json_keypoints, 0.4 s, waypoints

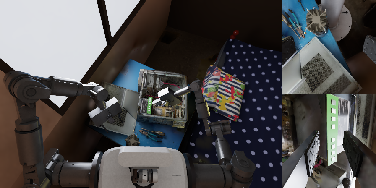R 466 -101 197, -10 71 -70, 9 70 70, 31. L 265 168 333, -33 -24 -91, -60 80 0, 94. Camera 7 20 1339, 42 -1 -91, 1 -100 2
{"right": {"points": [478.0, -186.1, 281.1, 463.6, -119.1, 179.3, 468.3, -82.9, 215.4]}, "left": {"points": [304.2, 197.3, 442.6, 230.8, 213.7, 333.1, 299.1, 122.4, 333.0]}}

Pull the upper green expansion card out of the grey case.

{"right": {"points": [476.9, -188.8, 279.2, 462.9, -122.2, 177.0, 467.6, -85.3, 213.7]}, "left": {"points": [304.0, 197.3, 441.8, 230.5, 213.8, 332.4, 298.7, 122.4, 332.2]}}
